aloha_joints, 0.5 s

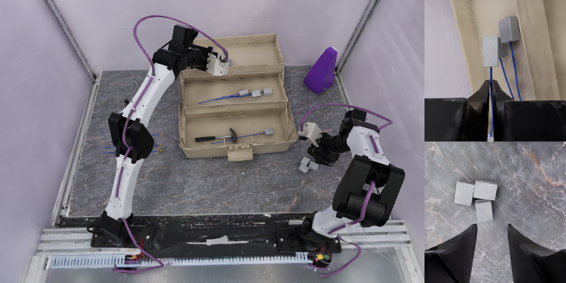R joints -22 87 57 -51 -25 -87, 280 -367 76, 28 36 -89, 91 -40 12, 39. L joints -23 137 145 -42 22 85, 587 23 259, 56 -65 -51, -57 15 -81, 1. Camera -166 -18 943, 50 3 -86, 2 -100 -2
[-0.401, 2.398, 2.534, -0.726, 0.388, 1.488, 0.02, -0.379, 1.526, 0.994, -0.890, -0.445, -1.518, 0.44]

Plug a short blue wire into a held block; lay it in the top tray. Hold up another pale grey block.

[-0.403, 2.400, 2.499, -0.702, 0.378, 1.500, 0.00, -0.417, 1.576, 1.031, -0.970, -0.457, -1.680, 0.43]
